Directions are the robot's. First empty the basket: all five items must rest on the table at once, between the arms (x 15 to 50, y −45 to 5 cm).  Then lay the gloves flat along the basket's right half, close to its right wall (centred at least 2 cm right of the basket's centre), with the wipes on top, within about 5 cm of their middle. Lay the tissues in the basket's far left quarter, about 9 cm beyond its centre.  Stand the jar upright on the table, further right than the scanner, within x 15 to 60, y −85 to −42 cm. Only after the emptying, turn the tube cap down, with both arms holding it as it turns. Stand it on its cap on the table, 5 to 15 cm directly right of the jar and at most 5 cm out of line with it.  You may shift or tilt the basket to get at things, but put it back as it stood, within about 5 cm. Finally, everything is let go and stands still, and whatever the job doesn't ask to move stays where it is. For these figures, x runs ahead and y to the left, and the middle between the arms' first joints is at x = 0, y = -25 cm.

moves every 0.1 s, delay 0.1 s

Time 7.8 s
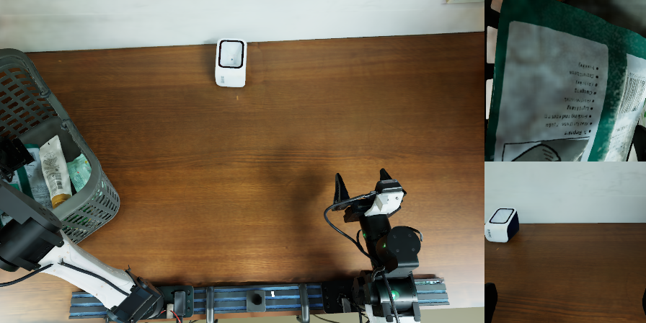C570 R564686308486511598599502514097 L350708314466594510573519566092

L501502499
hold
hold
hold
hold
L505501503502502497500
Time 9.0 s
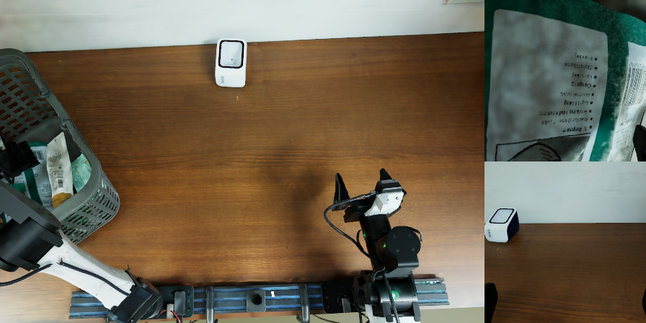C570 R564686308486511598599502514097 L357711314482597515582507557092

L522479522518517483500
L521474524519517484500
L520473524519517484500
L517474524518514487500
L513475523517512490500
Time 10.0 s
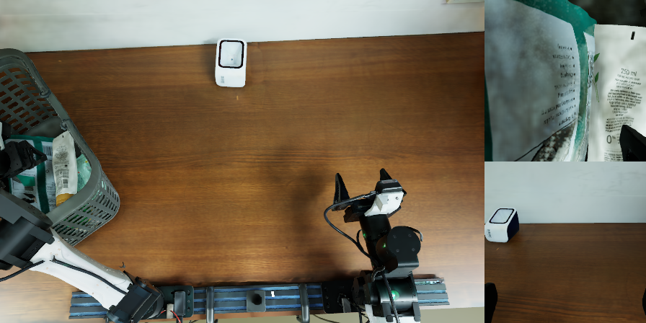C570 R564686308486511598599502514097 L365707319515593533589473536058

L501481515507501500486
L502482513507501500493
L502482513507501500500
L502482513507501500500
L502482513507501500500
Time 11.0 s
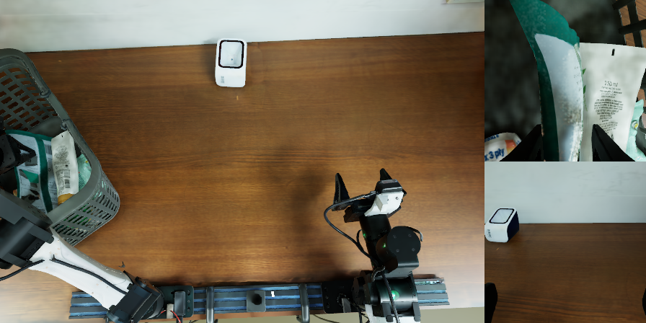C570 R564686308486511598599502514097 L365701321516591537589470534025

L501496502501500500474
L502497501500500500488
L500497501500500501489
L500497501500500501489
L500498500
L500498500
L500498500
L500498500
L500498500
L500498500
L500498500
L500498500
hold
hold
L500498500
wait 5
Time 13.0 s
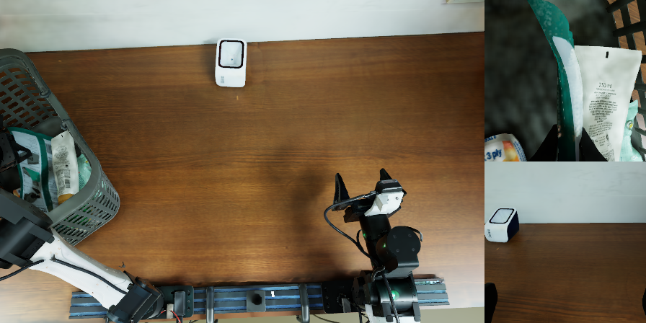C570 R564686308486511598599502514097 L366701322516591538590470533011

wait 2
L497491503
L495484506
L492474511
L491475514502500500490
L495468512506499501490
L500459508511497501490
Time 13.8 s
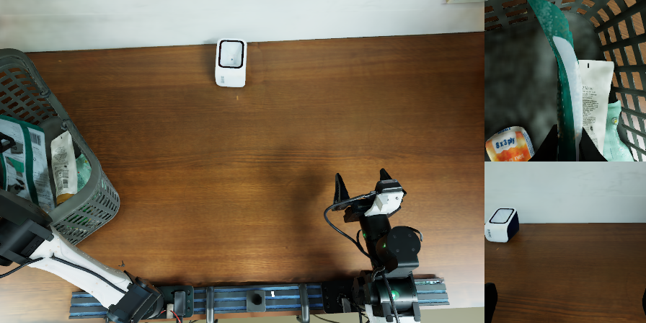C570 R564686308486511598599502514097 L363685325510590541591475532011

L503444501519497497490
L504424496527497495490
L497413490536496491490
L492414485540495487490
L489428484540494480490
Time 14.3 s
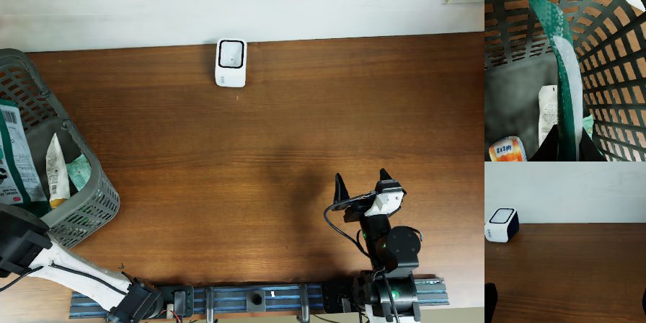C570 R564686308486511598599502514097 L360659322507574567589465529011

L489438486538494474490
L489443488536494469490
L489444488534494466490
L493454489528495460490
L499462488522497454490
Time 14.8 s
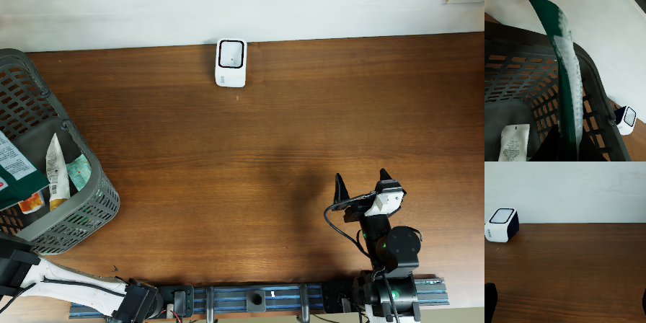C570 R564686308486511598599502514097 L354638315512538592570431519011

L514471496513499453490
L526478502506499453490
L546489515496500464490
L566495523488501474490
L578502532485502487490
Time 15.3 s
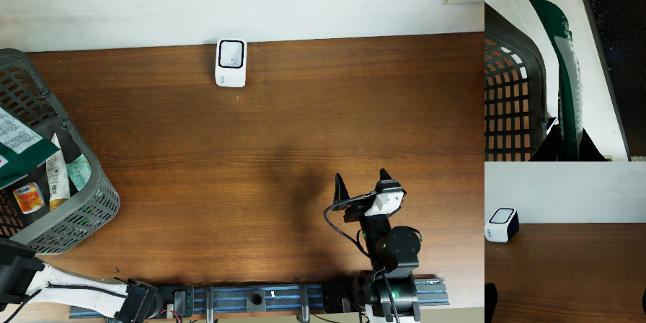C570 R564686308486511598599502514097 L367630318523526594532407518011

L574512533482500497490
L566526530480496500490
L559536530479494503490
L555545528478491504490
L552548527478488506490
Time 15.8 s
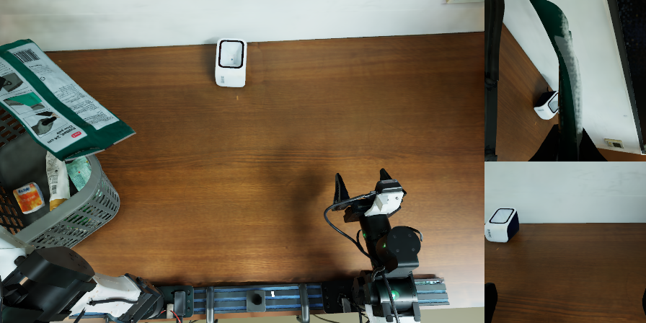C570 R564686308486511598599502514097 L402633332524546586542415533011

L550551525480486508490
L548553524482484509490
L544558522484482508490
L541562520486481507490
L536568517489480504490
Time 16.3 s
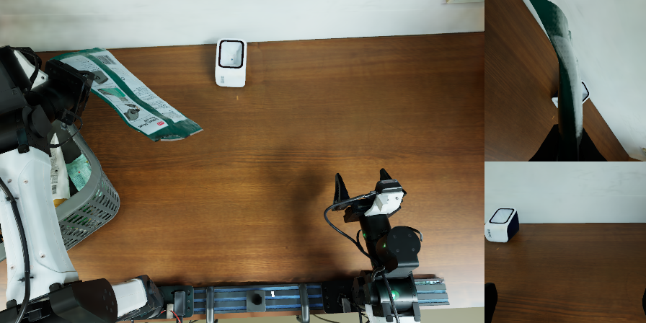C570 R564686308486511598599502514097 L431649344512561578550428549011

L534572514492480502490
L530576509495480498490
L528579506498481495490
L523583502500484491490
L521586500501486488490
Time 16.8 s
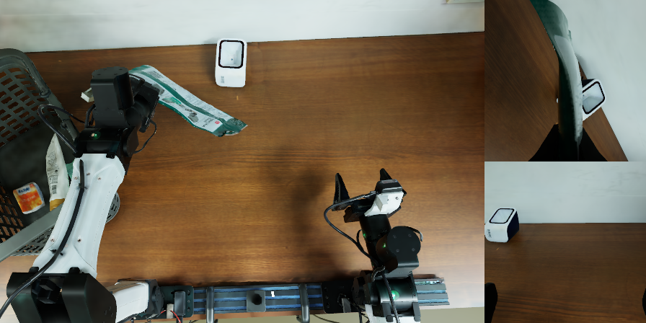C570 R564686308486511598599502514097 L450674351501558581540425553011

L513589497501491486490
L508593494499495484490
L501587489497498488490
L500578488496500490490
L500568488497501493490
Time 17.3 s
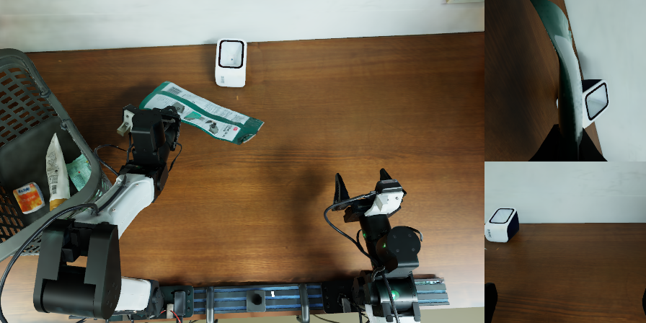C570 R564686308486511598599502514097 L454699352504545589524413543011

L498565488497501494490
L496559487495501496490
L496553487494501497490
L497544485491501499516
L498542483488501501516
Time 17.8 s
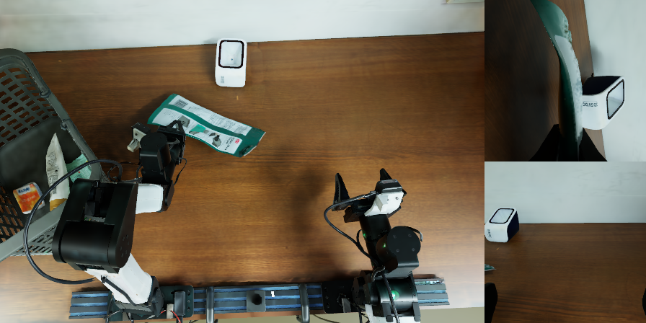C570 R564686308486511598599502514097 L455713350506542591520411540014

L498540481486500502536
L498542480485500503524
L497536483488500503510
L497530486491500502500
L497527487492500502500
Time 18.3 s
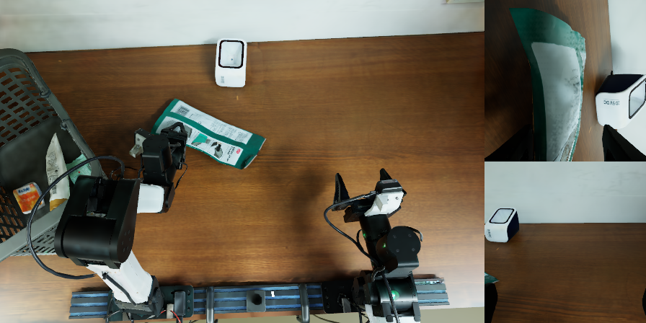C570 R564686308486511598599502514097 L455717348506548587521414546049

L497526487492500502500
L497526488492500502500
L498526488492500502500
L498521490494500502500
L498511494497500502500
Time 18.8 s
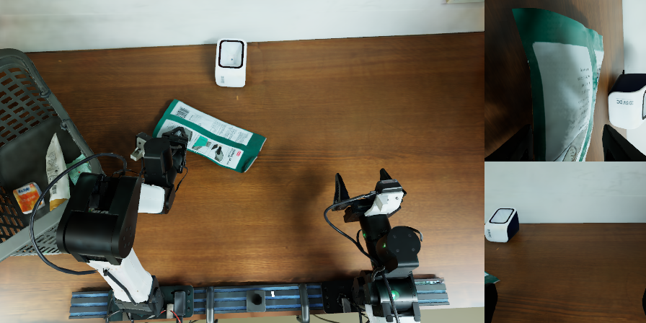C570 R564686308486511598599502514097 L454723345506553584521417551049

L499504498
hold
hold
hold
hold
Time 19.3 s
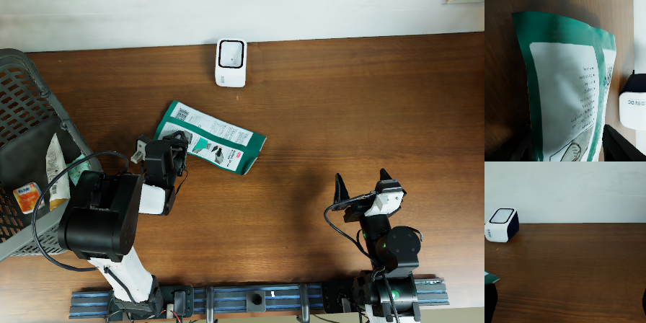C570 R564686308486511598599502514097 L454724344505555584523418552049

hold
L499498491
L498498480
L498493474
L497488472
L498468480
L499448489
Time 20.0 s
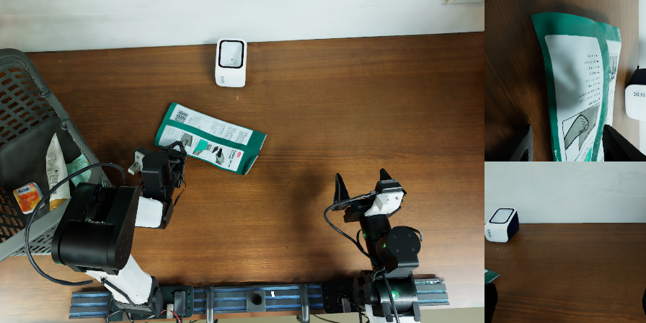C570 R564686308486511598599502514097 L453724333505559581523421556049

L501430502504504507506
L504424510503507514506
L504418517503512523508
L501413518503515529505
L493408512501517532508
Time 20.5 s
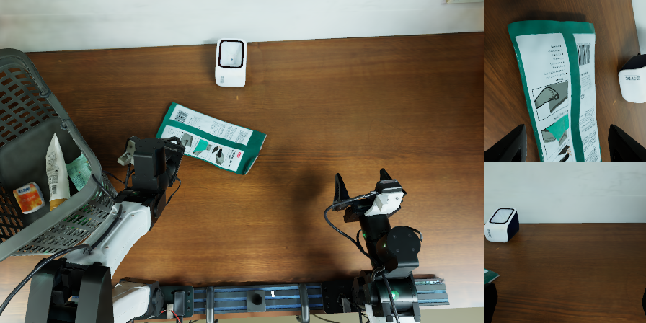C570 R564686308486511598599502514097 L454702331502568574544433560059

L487404506500518533506
L481399501501518532509
L476399497501518531506
L470403491501517528509
L463407487500516526507
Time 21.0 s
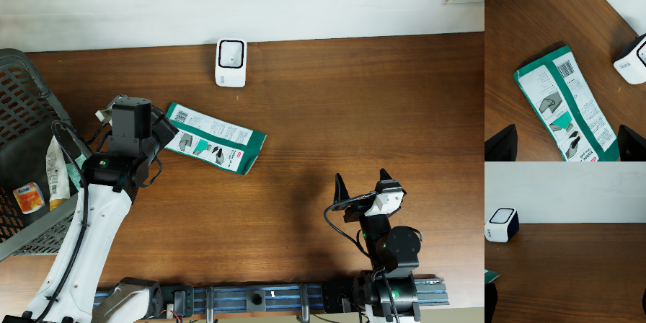C570 R564686308486511598599502514097 L448670328491576565578465552073

L456417479498513521510
L451427474497511518507
L446452467494505508510
L444470462492501500507
L445487458491496493505
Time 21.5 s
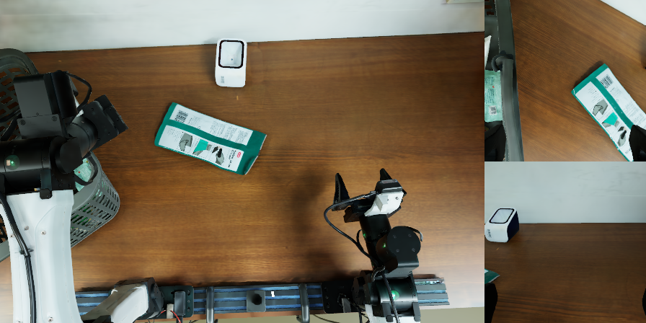C570 R564686308486511598599502514097 L424647313479582553584488552089

L447495459492494489500
L452509461490494487500
L455519463489495486500
L469538472483501487500
L479550479478507489500
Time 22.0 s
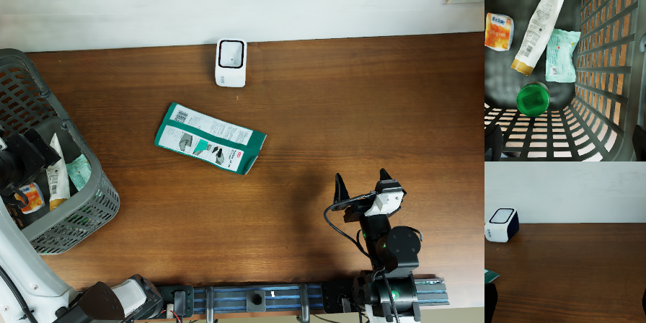C570 R564686308486511598599502514097 L401656294488595529572489568091

L494564484475511489500
L500573481473510489500
L504570482479507493500
L506564485485503497500
L507547490491502499500
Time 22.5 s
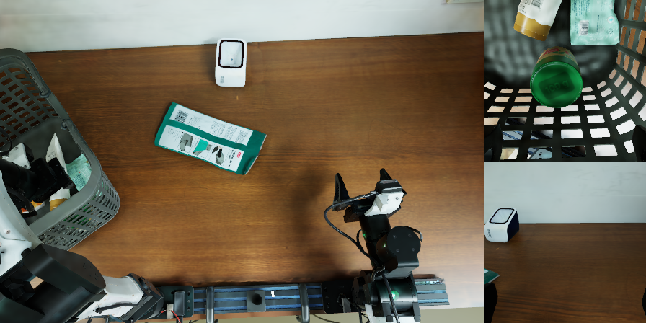C570 R564686308486511598599502514097 L401687288504600498579498562091

L505534493495500500500
L502517497
L502506497
hold
hold
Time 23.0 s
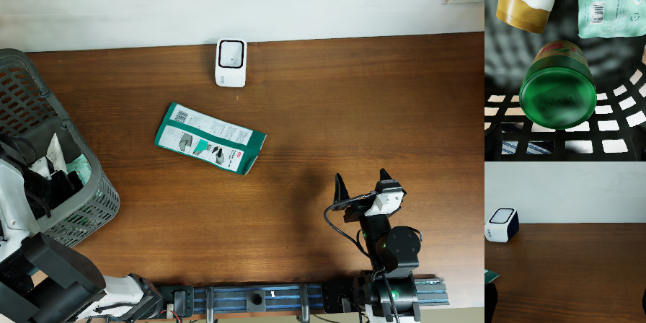C570 R564686308486511598599502514097 L402695286505600493580500560091

hold
hold
hold
hold
hold
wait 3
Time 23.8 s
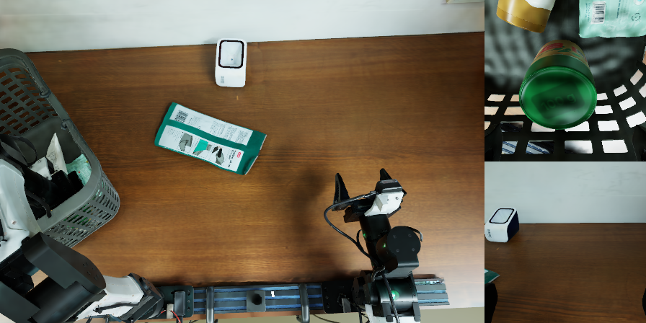C570 R564686308486511598599502514097 L402695286505600493579500561091

hold
hold
hold
hold
hold
hold
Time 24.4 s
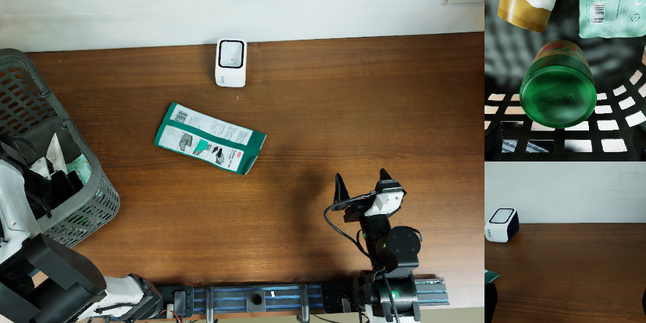C570 R564686308486511598599502514097 L402695286504600494579501561091

hold
L499507500499500499500
L497514498498500497500
L496524496496500496500
L496532495494500495500
L497538493494501495500
L498538492495501496500
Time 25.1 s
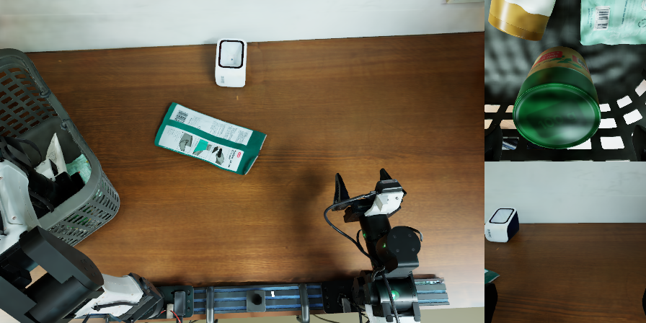C570 R564686308486511598599502514097 L402703287506600492579500561091

L499531492496501497500
L499526492496500497500
L498518493497500497500
L498512494497500497500
L497508495497500498500
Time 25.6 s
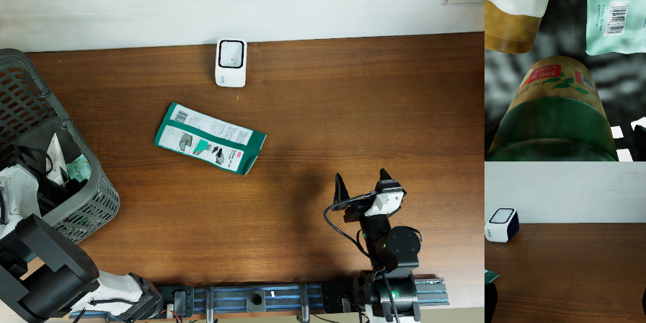C570 R564686308486511598599502514097 L402711286507599491579500561091

L497507496498501498500
L497507495498501498500
L498507495497501498500
L499505496
L499503498
L498501498
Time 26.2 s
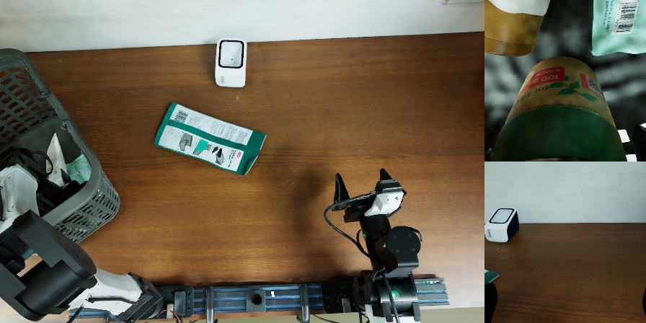C570 R564686308486511598599502514097 L402712285509599489579500561091

L498500498
L499499499
hold
hold
hold
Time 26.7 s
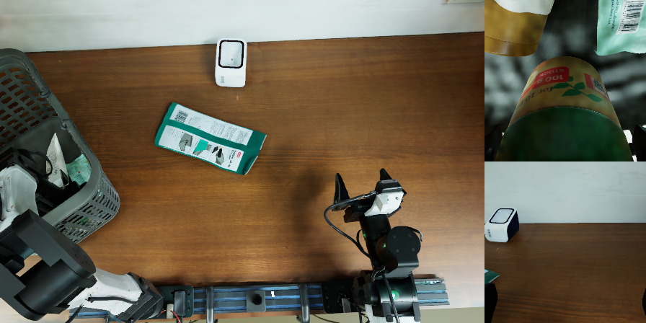C570 R564686308486511598599502514097 L401713285508599489580500561091

L500500501501499500460
L500499501501499500460
L501499500500499500460
L501499501501499500460
L500500502501499500460
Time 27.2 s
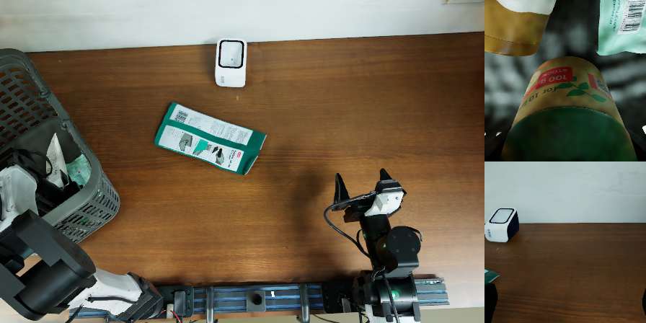C570 R564686308486511598599502514097 L401713285508599489580500561066

L501500501501500500460
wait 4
L500489500
L499479501
L496462505
L493449510502500503490
L490434518506500507490
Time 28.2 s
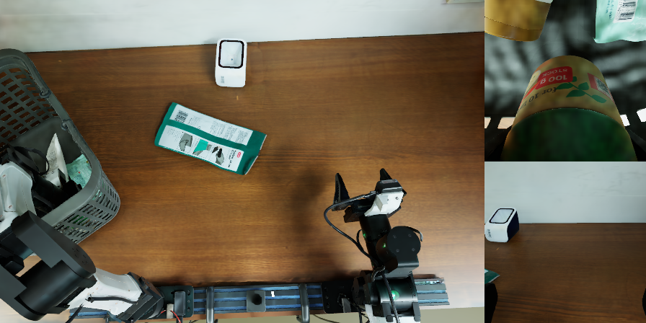C570 R564686308486511598599502514097 L402705284511598485580500561066

L488425526509499511490
L490416529514500516490
L496413528517500519490
L505411517520501522490
L512411509523502525490
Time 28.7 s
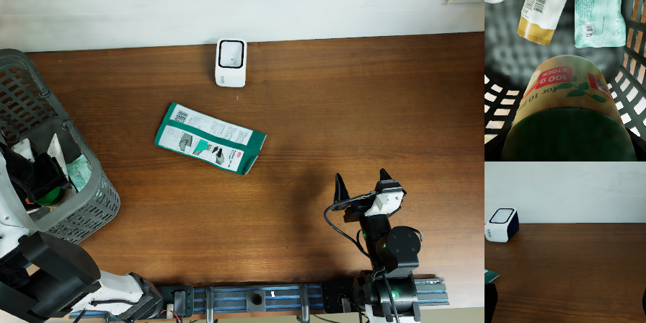C570 R564686308486511598599502514097 L400676293496600500580503560066

L521412500525504526490
L526413496526505526490
L535418494526508524490
L541424495525511521490
L554441498522517514490
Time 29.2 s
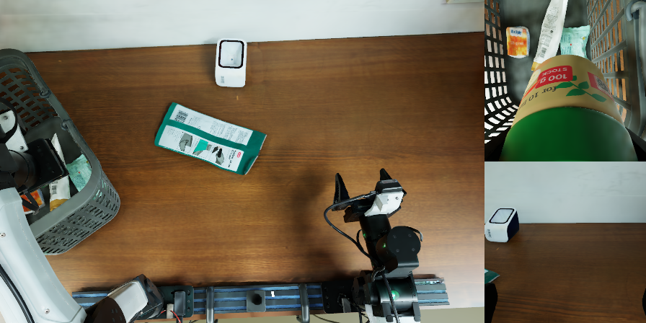C570 R564686308486511598599502514097 L414644293469588536586510551066

L563456501519522509490
L569480503510526503490
L569497504504527500490
L566517504496524500490
L564531503490522500490
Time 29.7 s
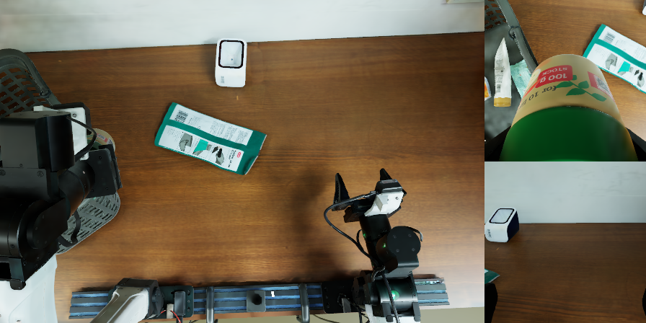C570 R564686308486511598599502514097 L445638295487582556599509510066

L561539503486519502490
L559543503483516503490
L559546501482514505490
L560546500482513505490
L561546498482512505490
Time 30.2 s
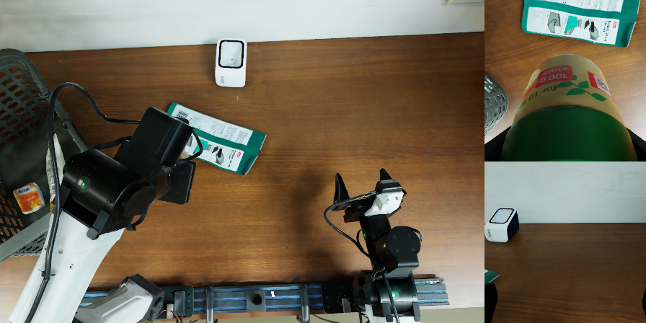C570 R564686308486511598599502514097 L472657295496594534597512478066

L563547497482511504490
L564549494482510503490
L564550492482510502490
L563550491482509501490
L564550490483509500490
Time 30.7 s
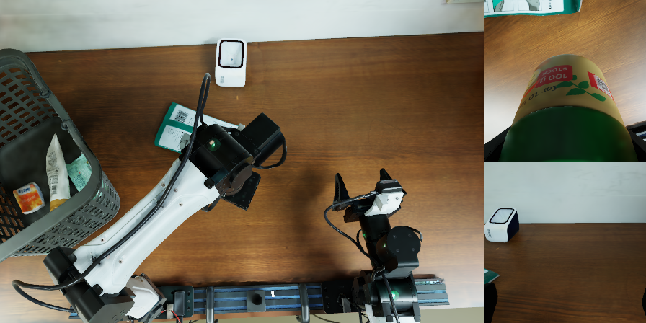C570 R564686308486511598599502514097 L497680294491599509590512459066

L564550491485508499490
L563549492486507497490
L552549492489505496490
L543550492491504496490
L527544491494502497490
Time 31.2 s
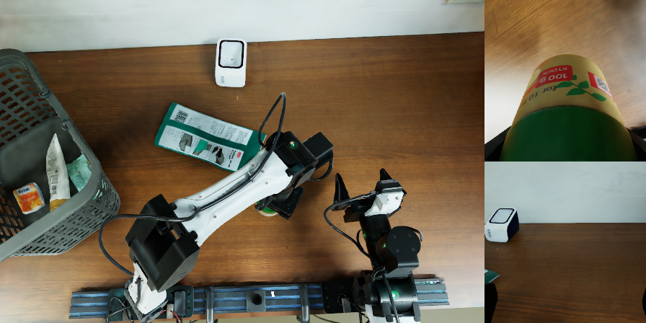C570 R564686308486511598599502514097 L518704293491599492586504449066

L513543490496501499490
L503538490496501501490
L501534491497500501490
L502522492
L502511492
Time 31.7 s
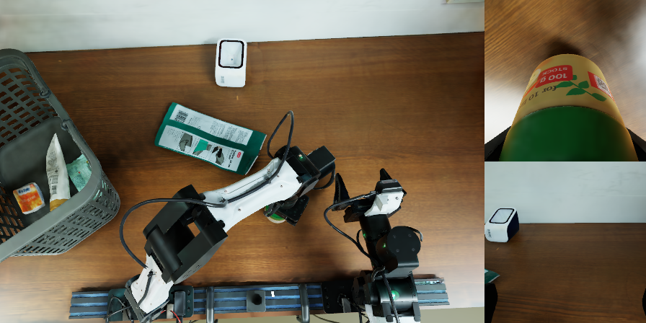C570 R564686308486511598599502514097 L520718292492599490586502449066

L503504494
L504503495
L504503494499501500523
L504503495499501500523
L503503495499501500519
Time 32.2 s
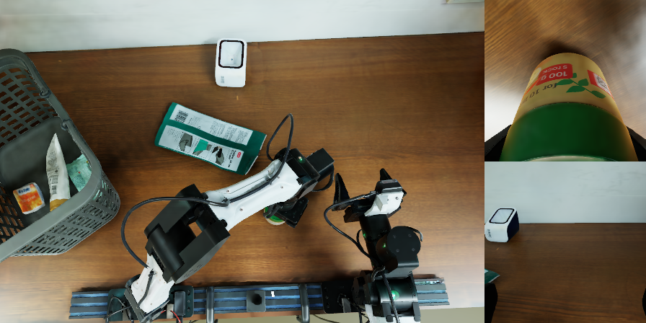C570 R564686308486511598599502514097 L520719291492599490586502448088

L502503497
L501503498
L500503499
hold
hold
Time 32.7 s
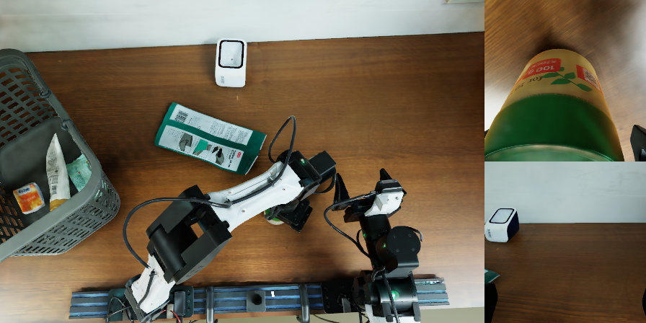C570 R564686308486511598599502514097 L521719290492599489585501448088

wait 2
L500493500
L500485501
L501476502
L505467505
L504451509503500496500
L500438511504499495500
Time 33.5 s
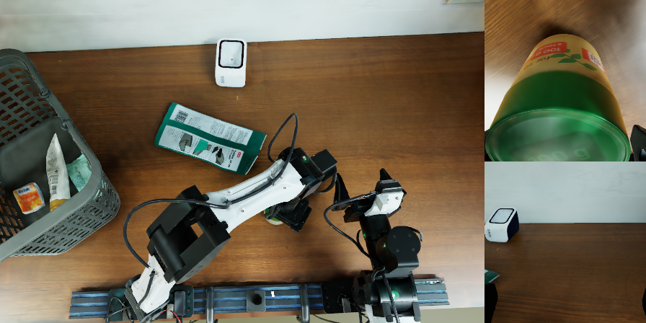C570 R564686308486511598599502514097 L519714289487598486585504448088

L485428515508498493500
L471420519511498491500
L453420523514497490496
L445425525517497490500
L436434522518497493495
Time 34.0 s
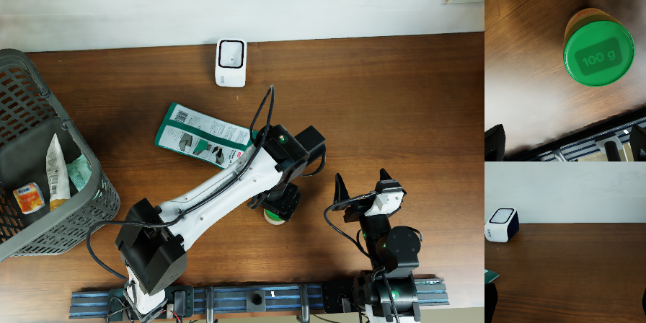C570 R564686308486511598599502514097 L508688293496600493589500454085

L429443516517497497500
L426449515517496498500
L425450514518496498500
L424450511519495499500
L423451508520494499500
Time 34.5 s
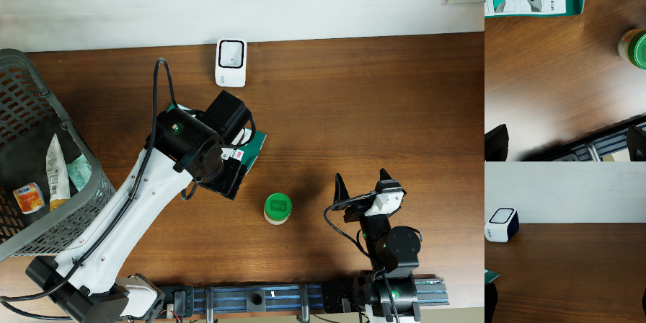C570 R564686308486511598599502514097 L480667299503599514594502465082

L423453507520492500494
L423454505519491501494
L423456503517488500495
L424456501517487498500
L425464497514484495500
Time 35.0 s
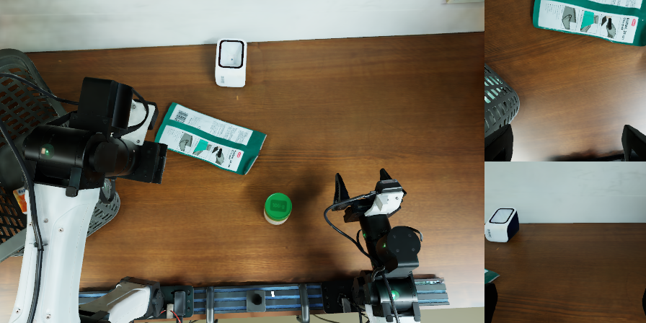C570 R564686308486511598599502514097 L446653303499594535599505491075

L427472494512482492500
L429483494510482488500
L430491496509483486500
L434505500506486484500
L437513503504489484500
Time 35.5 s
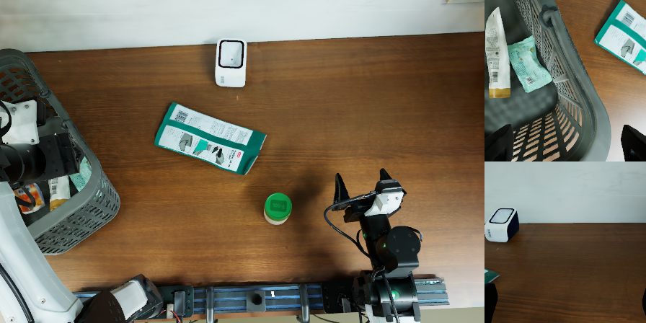C570 R564686308486511598599502514097 L412651300499591541595488528075

L445526508501494485500
L449535511498497487500
L455543513496500489500
L456547514495500492500
L460552513495501494500
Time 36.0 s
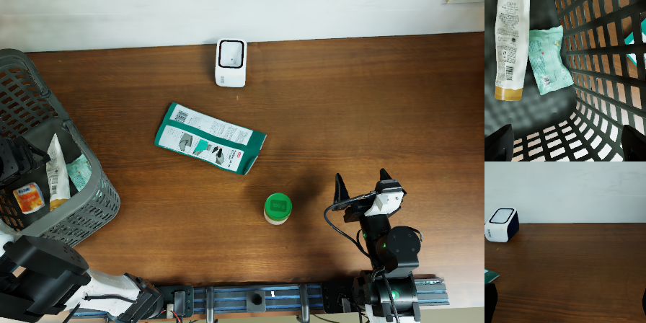C570 R564686308486511598599502514097 L390673304518593532586469540075

L462554513495501496500
L471555510496501498500
L479555508496501499500
L490544501497501500500
L497535498
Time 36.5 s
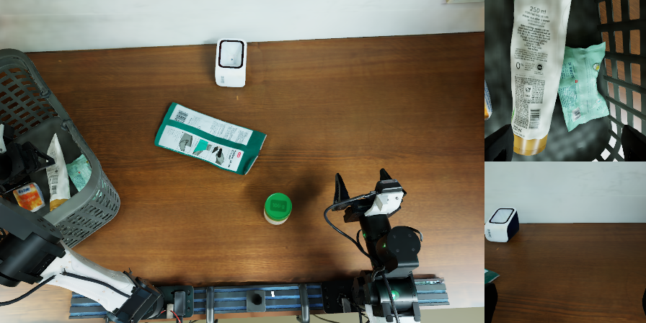C570 R564686308486511598599502514097 L380698310524593526584466542075

L500517496
L499505495
L497500496
L497498497
L497498497
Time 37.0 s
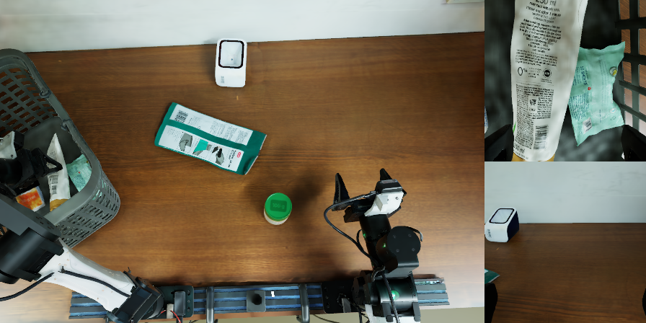C570 R564686308486511598599502514097 L380703310525593525584466543075

L497498497
L497498497
L498498498
L499498499
L499498499
L499498500
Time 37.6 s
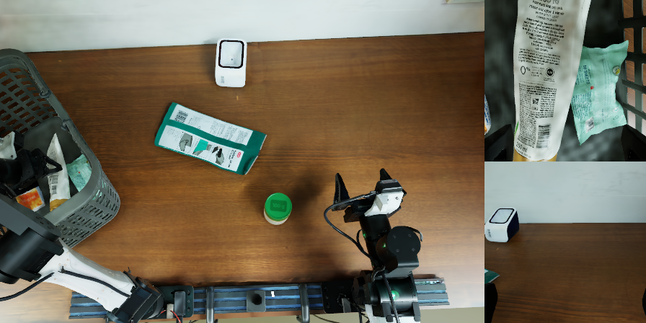C570 R564686308486511598599502514097 L380703309524594525584467542075

L500498500
L500498500
L500498500
L499497500
L499497500
L499497500
L499497500
L499497500
L499497500
L499497500
L499497500
L499498500
L499498500
hold
